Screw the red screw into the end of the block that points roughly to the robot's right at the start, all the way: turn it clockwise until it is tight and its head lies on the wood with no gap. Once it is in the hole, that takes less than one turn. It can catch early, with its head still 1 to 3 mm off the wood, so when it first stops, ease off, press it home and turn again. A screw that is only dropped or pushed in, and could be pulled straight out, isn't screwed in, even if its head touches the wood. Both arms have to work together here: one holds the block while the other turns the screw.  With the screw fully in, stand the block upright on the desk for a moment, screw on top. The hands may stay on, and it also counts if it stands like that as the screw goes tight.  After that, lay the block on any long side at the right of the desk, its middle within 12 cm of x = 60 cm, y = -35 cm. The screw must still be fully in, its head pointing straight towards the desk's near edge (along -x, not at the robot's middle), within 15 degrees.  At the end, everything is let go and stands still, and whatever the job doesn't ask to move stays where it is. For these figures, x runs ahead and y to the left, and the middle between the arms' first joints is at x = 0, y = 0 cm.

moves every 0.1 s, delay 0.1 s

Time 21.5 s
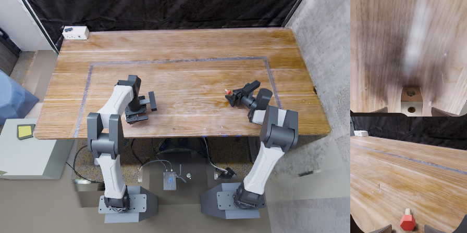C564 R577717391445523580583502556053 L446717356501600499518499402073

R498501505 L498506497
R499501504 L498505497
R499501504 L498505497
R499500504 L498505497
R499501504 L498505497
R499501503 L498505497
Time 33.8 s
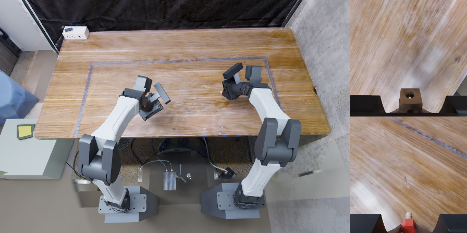C564 R565701380454569557578499563020 L472701352523592530551515415027

R492500479489499493490 L535479502514490485490
R491498479489499492490 L540480503516490484490
R491498477488499491490 L542481506518488482490
R489497474487499490490 L547483504520486480490
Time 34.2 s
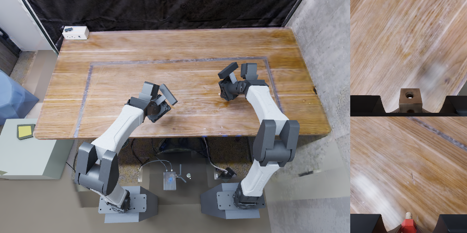C564 R562699376459576550577499564020 L483701351531584544560518422027

R487496473486498489490 L553482504521485479490
R488496471485498489490 L555478507523485477490
R490496471485499488490 L553475510524483476490
R491499470484499488490 L551473511525483475490
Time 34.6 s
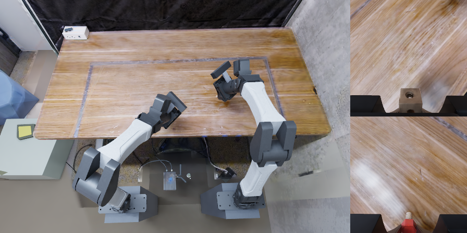C564 R558696372464582544575498567020 L497704348536574557568520430027

R491502468483499488490 L551471511525482474490
R491504468482499488490 L551473510525483474490
R491506468482500488490 L551477510524483474490
R492509469481500488490 L549485509522483474490
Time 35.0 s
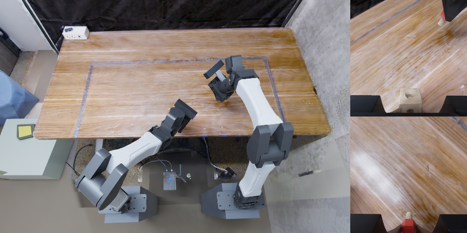C564 R554690367472589536571495570020 L514702348539551577580521444027

R492512468480500488490 L546491506521483475490
R496514473483501491490 L531486507516486479490
R496513473483502491490 L531483506517486478490
R496510472483502490490 L535481506518486476490
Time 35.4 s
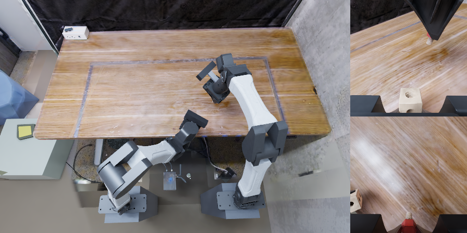C564 R551690361478594526570496572020 L526706348536534587588518456027

R496509478485502491490 L528483505515488480490
R493508477485501491490 L534488501515490480490
R494508474484501490490 L538482503517489477490
R496509477486501491490 L535478506516490478490
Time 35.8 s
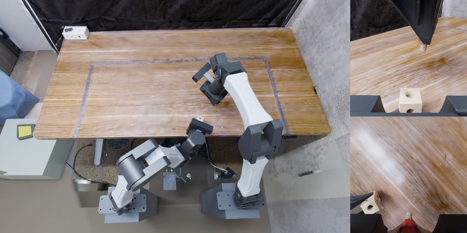C564 R549688358484597519569497573020 L534710349530519593593514467027

R495509476485501491490 L528488503512492482490
R495509476486501490490 L519491502509494485490
R495509478486501490490 L516494503507495487490
R495513478487501491490 L512499502505497490490
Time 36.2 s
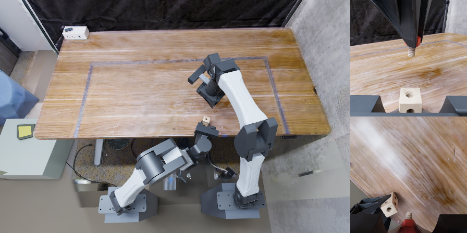C564 R546687354490599512567498574020 L541714349526508596596507473027

R496516480488501492490 L511499501504498492490
R499517483489502493490 L510501499503500495490
R500517485490502493490 L510503499501500497490
R500518486491502494490 L509506498
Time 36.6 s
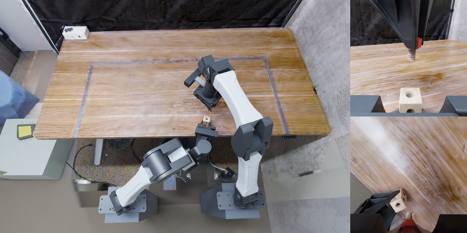C564 R545688351493600507567499574020 L542714350524502597597502476027

R499518487492501494490 L509509497
R499518487492501495490 L508511496
R499519487492501495490 L507510496
R499520487492501495490 L507510496499502502490
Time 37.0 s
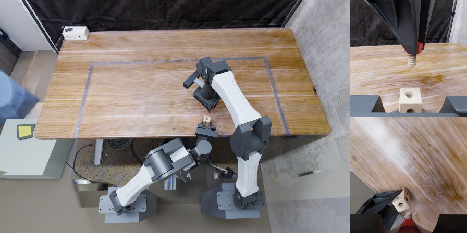C564 R545689350495600506567499574020 L542714351523500597597500477027

R499519489492501495490 L507511496498503503490
R499517491493501495490 L507510496498503503490
R499515492494501495490 L507511496498503503490
R500514492494501496490 L507511496498503503490
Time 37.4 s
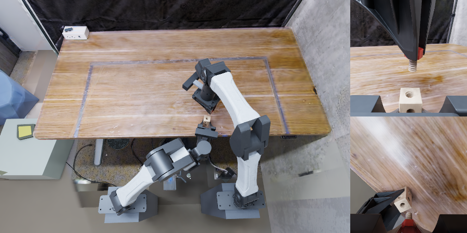C564 R545691349496600504567500574020 L543714351522500597597500478027

R500513492494501496490 L507511496498503503490
R500513492494501496490 L507511496498503503490
R500513492494501496490 L507511496498503503490
R500514492494501496490 L506511496497503503490
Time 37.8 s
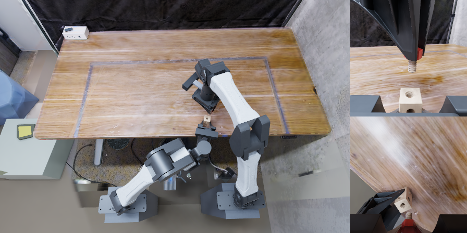C564 R545691349496600504567500575020 L543714351523499597597500477027

R500514492494501496490 L505511495497503503490
R500512492495501496490 L505511495497503503490
R501510492495501497490 L505511495497503503490
R501509493496501497490 L505511495497503503490
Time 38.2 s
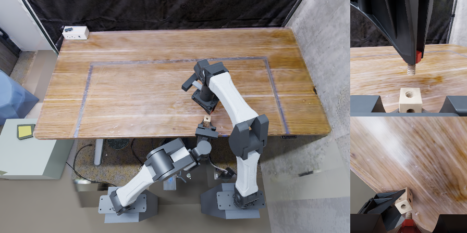C564 R544692349497600503567500574020 L543714351523499597597500477027

R501509493496501497490 L505511495497503503490
R501509493496501497490 L505511495497502503490
R501509493496501497490 L505510495497502503490
R501508494496501498490 L505510495497502503490
R501508494496501498490 L504510496498502503490
R500507495497501498490 L503510496498502503490
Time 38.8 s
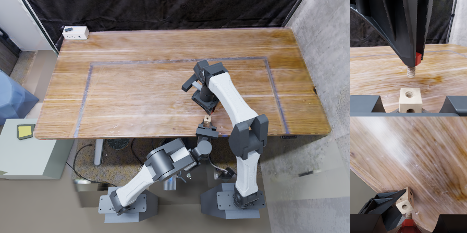C564 R545692349498600502567500574020 L543714351523499597597500477027

R500507495497501498490 L503510495498502503490
R500507495497500498490 L503510495498502503490
R500507496497500498490 L503510496498502503490
R500506496497500498490 L503510496498502503490
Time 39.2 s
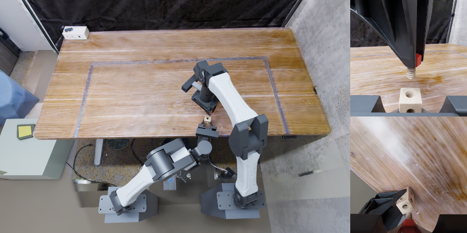C564 R544693348498600502567500574020 L543714351523499597597500477027

R501506496497500498490 L503510495498502503490
R501506496497500498490 L503510495498502503490
R500506496497500498490 L503510495498502503490
R498506495497500498490 L503510496498502503490
R496506494497500499490 L503510495498502503490
R496511494497501499490 L503510495498502503490
R498515495497501499490 L503510496498502503490
R499514496497501499490 L503510495498502503490
R499510498 L503510495498502503490
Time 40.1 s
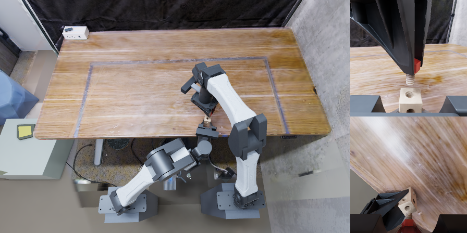C564 R544694347499600500567501574020 L543714351523499597597500477027

R498508500 L503510495498502503490
R498509499 L503510495498502503490
R499509498 L503510495498502503490
R499509497 L503510495498502503490
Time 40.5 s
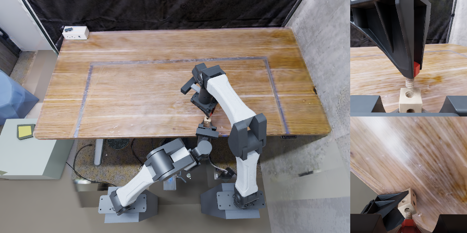C564 R544695347499600500567500574020 L543714351523499597597500477027

R499509497 L503510496498502503490
R499509498 L503510495498502503490
R499509498 L503510495498502503490
R499511498 L503510495498502503490
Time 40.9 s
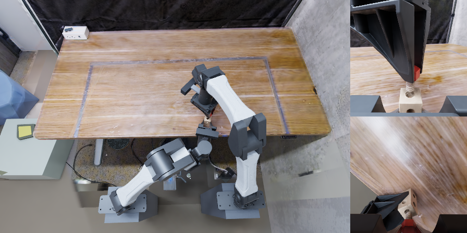C564 R544697347499600500567501574020 L543714351523499597597500477027

R499512498 L503510496498502503490
R499510498 L503510496498502503490
R498507499 L503510495498502503490
R499507499 L503510496498502503490
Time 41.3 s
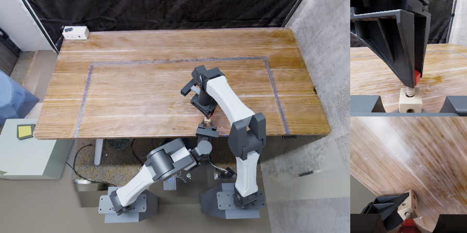C564 R544698347499600500568501574020 L543714351523499597597500477027

R499507499 L503510495498502503490
R498507499 L503510495498502503490
R499507499 L503510496498502503490
R499507499 L503510496498502503490
R499507499 L503510495498502503490
R498507499 L503510495498502503490
R499507499 L503510496498502503490
R499507498507500499490 L503510495498502503490
R499508497515500499490 L503510496498502503490
R499509498513492498490 L503510496498502503490
R499510501507485497490 L503510495498502503490
R500509502501478496490 L503510495498502503490
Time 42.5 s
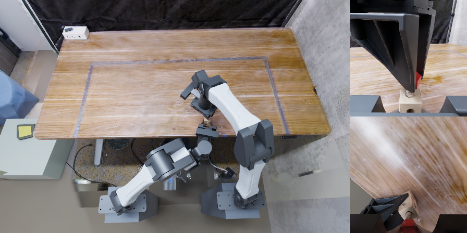C564 R544699346500599512564491576020 L543714351523499597597500477027

R501508502499474496490 L503510495498502503490
R501508502499472496490 L503510496498502503490
R501508502499470496490 L503510495498502503490
R501508502499469496490 L503510496498502503490
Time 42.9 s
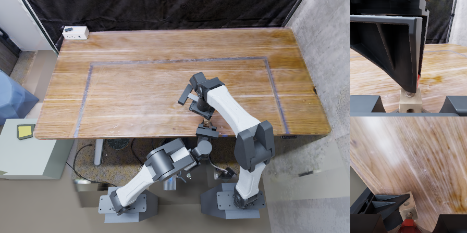C564 R544699346499599513547489588020 L543714351523499597597500477027

R501508502498469496490 L503510496498502502490
R501511502496484498490 L503510496498502503490
R501513502493499499490 L503510496498502503490
R500516502490509500490 L503510495498502503490
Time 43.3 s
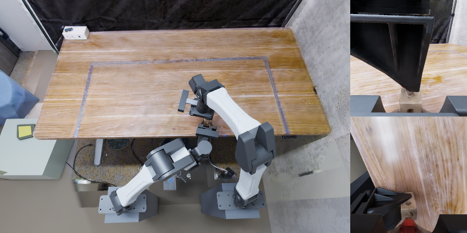C564 R544699346499599512527489596020 L543714351523499597597500477027

R499519502488514501490 L503510496498502503490
R499520502489515502490 L503510496498502502490
R500518501492512502490 L503510496498502503490
R499510500495508502490 L503510496498502503490
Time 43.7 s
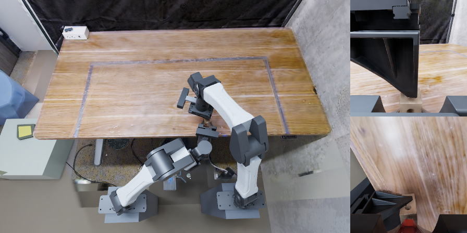C564 R544702347501600503536497593020 L543714351523499597597500477027

R499506500497505502490 L503510496498502503490
R499506500498503502490 L503510495498502503490
R499505501498502502490 L503510495498502503490
R499505501498502502490 L502510496498502503490
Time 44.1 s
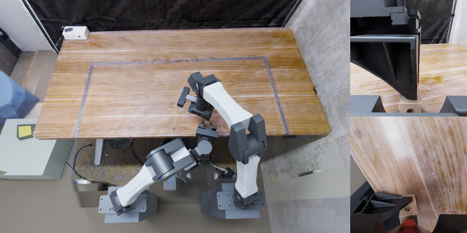C564 R544702347501600501540498592020 L543714351523500597597500477027

R499506501498502502490 L503510496498502503490
R499505500498502502490 L502510496498502503490
R499505501498502501490 L503510495498502503490
R499506500498502501490 L503510495498502503490
R499506500498502501490 L503510496498502503490
R499506501498501502490 L502510496498502503490
R499506501498501501490 L503510496498502503490
R499506500498501501490 L503510496498502503490
R499506500498501501490 L503510496498502503490
R499506501498501501490 L503510496498502503490
R499506501498501502490 L503510496498502503490
R499506501498501501490 L503510495498502503490
R499506501498501501490 L502510496498502503490
R499506501498501501490 L503510495498502503490
R499505500498501501490 L503510495498502503490
R499505501498501501490 L503510496498502503490
R499506500 L502510496498502503490
R499505500 L503510495498502503490
R499506500 L503510495498502503490
R498508502498495502490 L502510496498502503490
R496510503498490501490 L503510496498502503490
R496510503498489501490 L503510496498502503490
R496510503498480501490 L503510495498502503490
R497510503498470501490 L503510496498502503490
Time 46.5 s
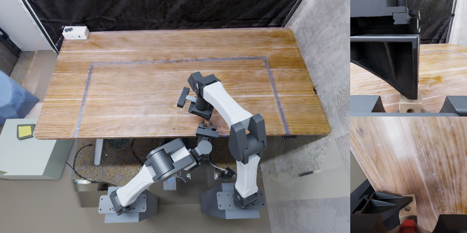C564 R544702347501600501535499594020 L543714351523500597597500477027

R497510502498462501490 L502510496498502503490
R497510502499457501490 L503510495498502503490
R497510502499487501490 L503510495498502503490
R496507501499517502490 L502510495498502503490
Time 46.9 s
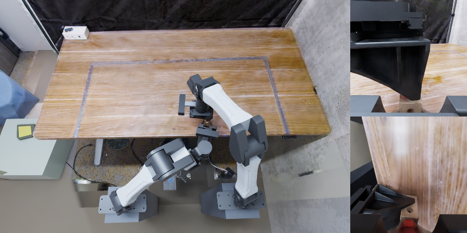C564 R544703347501600500507500600020 L543714351523500597597500477027

R496507501499542502490 L502510496498502503490
R496507501499556502490 L502510495498502503490
R495507501500564502490 L503510495498502503490
R495507501501567502490 L503510495498502503490
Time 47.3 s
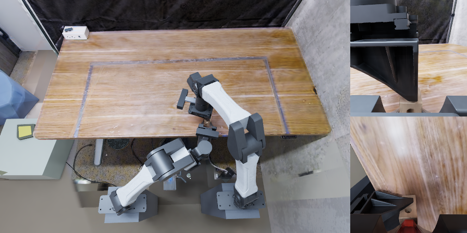C564 R544703347502600499545500589020 L543714351523500597597500477027

R496507502501569502490 L503510495498502503490
R496507502501570502490 L502510495498502503490
R497507503501571501490 L502510496498502503490
R497507503500571500490 L502510495498502503490
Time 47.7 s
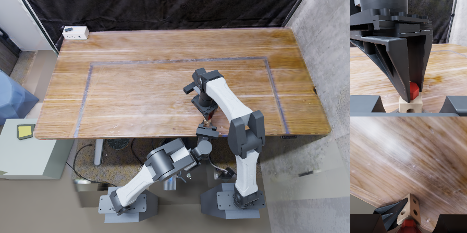C564 R543703346500600499590500543020 L543714351523500597597500477027

R497506503500571500490 L502510495498502503490
R497506504500572500490 L502510495498502502490
R500500500500500500490 L502510496498502502490
R500500500500500500490 L502510496498502502490
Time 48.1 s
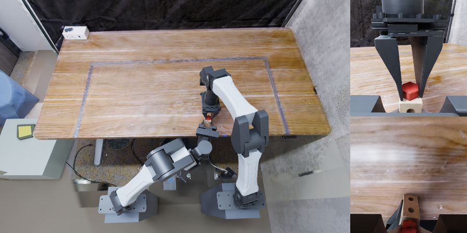C564 R543703346499600498599500490019 L544714351523500597597500477027

R502500501501493499490 L502510495498502502490
R502500502 L502510496498502502490
R502500502 L502510496498502502490
R502503503500496499490 L501510496498502502490
R502506504501493499490 L502510496498502502490
R502508505501490498490 L502510495498502502490
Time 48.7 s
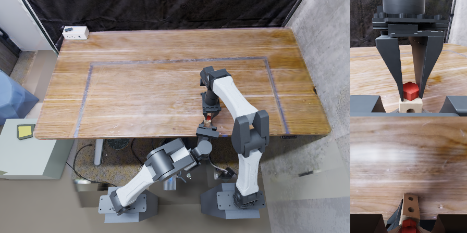C564 R543703346499600498600501497019 L544714351523500597597500477027

R502511506501487498490 L502510496498502502490
R502510506501486498490 L502510496498502502490
R502510506501486498490 L502510496498502502490
R502510506501499498490 L502510496498502502490
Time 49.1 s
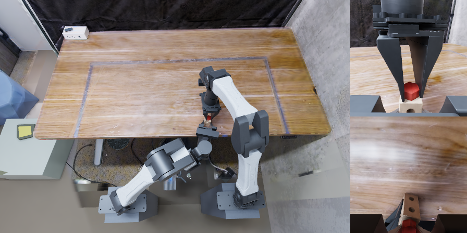C564 R543703346499600498600501505019 L544714351523500597597500477027

R501510506501512498490 L502510496498502502490
R501510506501523498490 L502510496498502502490
R501510506501530498490 L502510496498502502490
R501511506501534499490 L502510496498502502490
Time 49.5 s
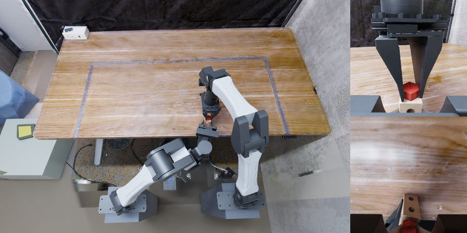C564 R543703346500600498600500498019 L544714351523500597597500477027

R501511506501536499490 L502510496498502502490
R501510505501538499490 L502510495498502502490
R502510506501539499490 L502510496498502502490
R500500500500500500490 L501510496498502502490
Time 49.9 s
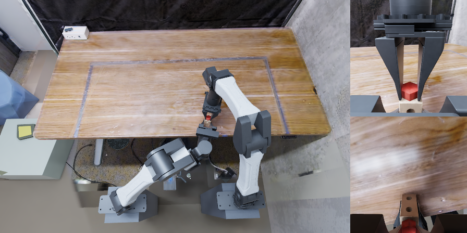C564 R542704346500600498595500469018 L544714351523500597597500477027

R500500500500500500490 L502510496498502502490
L502510496498502502490
R502500501 L502510496498502502490
L501510496498502502490
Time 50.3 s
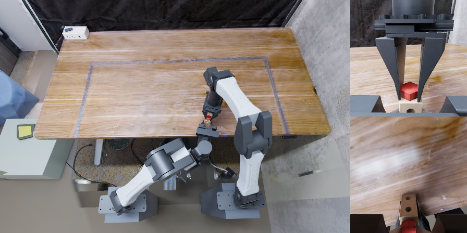C564 R542704346499600498594500465018 L544714351523500597597500477027

L502504496498502502490
L502499496498502502490
L501499496498502502534
L501499496498502502534
L501499496498501502533
L500490499500499499512
L500487501
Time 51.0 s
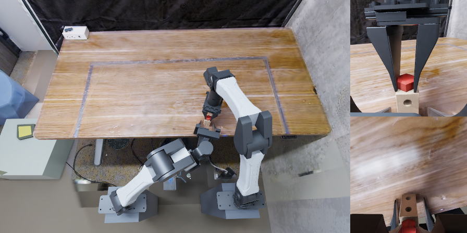C564 R542704346499600498594500465018 L544717349525504597597504475060

L500487501
L500487501
R504486504505499499490 L498485496499500499500
R508472508511498498490 L497482490496500500500
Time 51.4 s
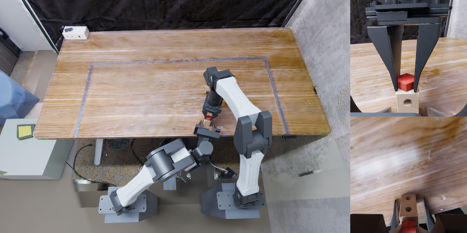C564 R542704346499600498594500465018 L544717349525504597597503475060

R511459511515497497490 L495481486495499500500
R518453518522497497490 L494478481493499500500
R525449525528496497490 L492476481492498498500
R522460521523497498490 L492476489494497497500
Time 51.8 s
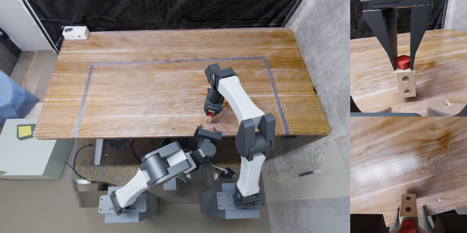C564 R545696350502599512595503468018 L544717342528516595595507471060

R526471522522497497490 L491474490494495496500
R528481524522496496490 L490475488493495497500
R532487527524495495490 L491477491496495497500
R535484532528495494490 L493477497499495495500
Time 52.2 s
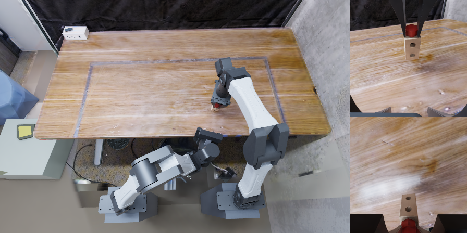C564 R553691357503595531595506470018 L543714336527526593595506470060

R535485538532494494490 L494481504502495494500
R533488541534494495490 L494482507503495494500
R533491542534494495490 L496479508504495493500
R533491544535494495490 L497477508504495493500
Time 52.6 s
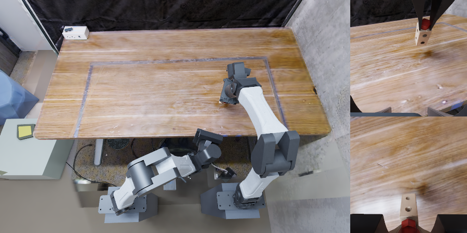C564 R564694365506585552596509475018 L542715335527529592595507470060

R531490546536493495490 L497477509504495492500
R530488547537492495490 L498476509505495492500
R528487547537492495490 L499475509505495492500
R527487546538492494490 L499474509505495492500
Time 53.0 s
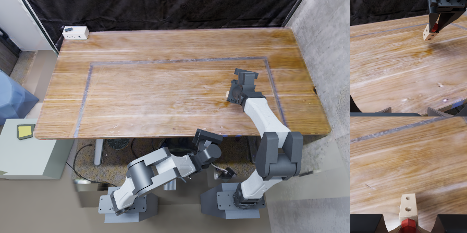C564 R574700374507572569597511480018 L542716335526529592595507471060

R518485538531493495490 L499475509505495492500
R517492536529493495490 L499474509505495491500
R518499534528492495490 L500473509505496491500
R516499527524493496490 L500473509505496491500
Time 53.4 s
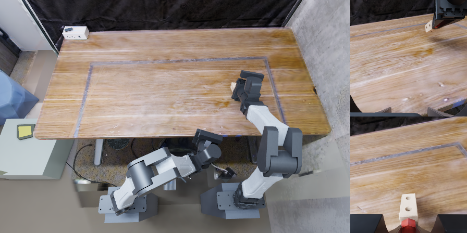C564 R581702384505551586598512487018 L541716335526530592595508471060

R518506524522494496490 L500473509505496491500
R515504524523494496490 L500473509505496491500
R513502524523494495490 L500473509505496491500
R509498515518495496490 L500473509505496491500
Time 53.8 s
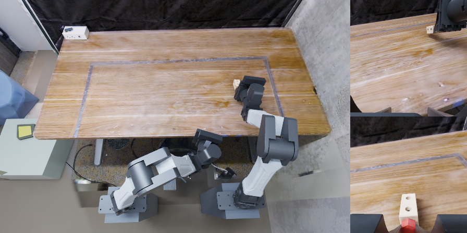C564 R587710392503536593599513492018 L541716335526530592595508471060

R506495511515496496490 L500475508505496492500
R503494509514496497490 L501480507505497493500
R503499507511497497490 L500488505503498495500
R503504503509497498490 L499495504502498497500
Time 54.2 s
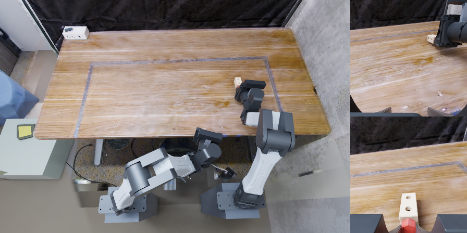C564 R589714396502524597599512496018 L542711336525525593596503473060

R503501502507498498490 L499496503
R503500501506498498490 L499496503
R502501500505498499490 L499497503
R502503500504498499490 L500497503
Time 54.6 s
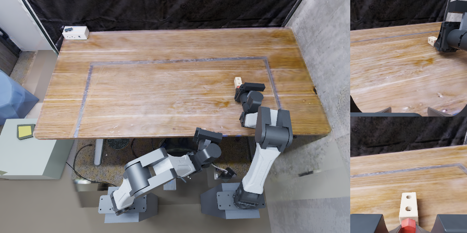C564 R590716397501519598599511497018 L542710336525525594596503474060

R503505500504498499490 L500497503
R502504499503498499490 L500497503
R502502499 L500497503
R501501498 L500497503
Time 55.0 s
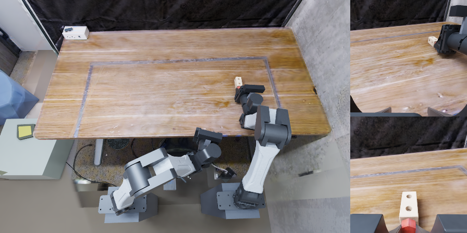C564 R591717398500515599599511498018 L542710336525524594596503474060

R501500498 L500498502
R501500498 L499499502
R501500498
R501500498
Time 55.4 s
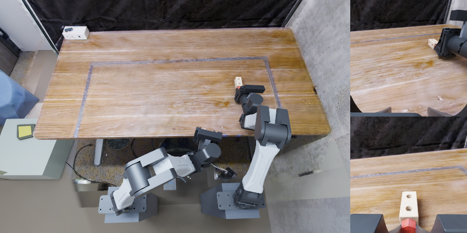C564 R591717398500515599599511498018 L542709337525523594597501474060

R501500498
L499502500
L499502500
hold
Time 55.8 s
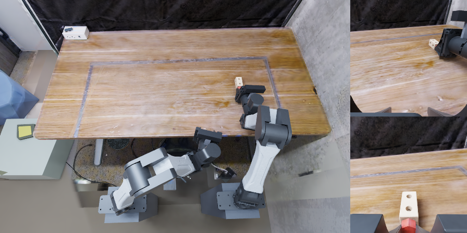C564 R591717398500515599599511499018 L542709337525523594597501474060

R498500499
hold
hold
hold
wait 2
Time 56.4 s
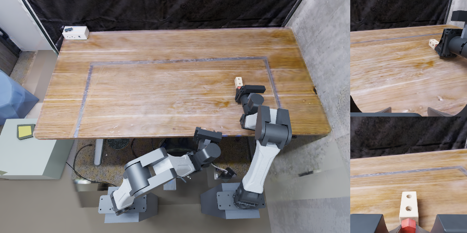C564 R591717397499515599599510499018 L542709337525523594597501475060

hold
hold
R499500500499500500527
R500500500499500500527
R500500500499500500525
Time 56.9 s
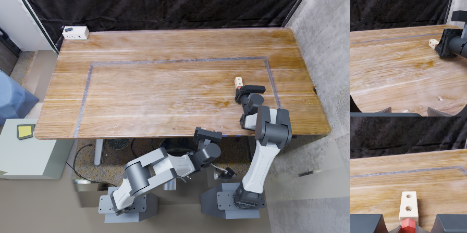C564 R591717397499515599599510499039 L542709337525523594597501475060

R500500500499500500505
hold
hold
hold
